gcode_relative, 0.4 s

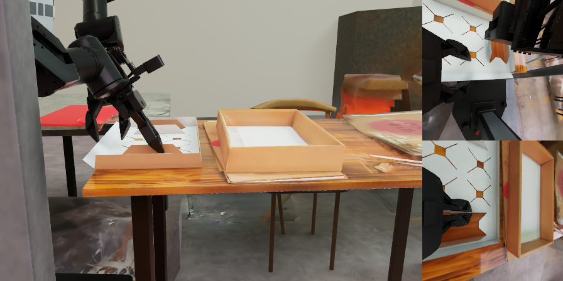R 305 140 17, 50 5 -86, 10 -99 0, 2. L 153 205 26, 21 -49 -85, -98 -10 -18, 61. Camera 480 -831 292, -4 97 -25, 100 5 0

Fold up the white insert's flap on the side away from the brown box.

T1 G91 G1 X0.0 Y0.0 Z0.0 A0.0 B0.0 C0.0 S0.0
T2 G91 G1 X15.5 Y1.6 Z3.8 A0.0 B-0.2 C0.0 S59.9
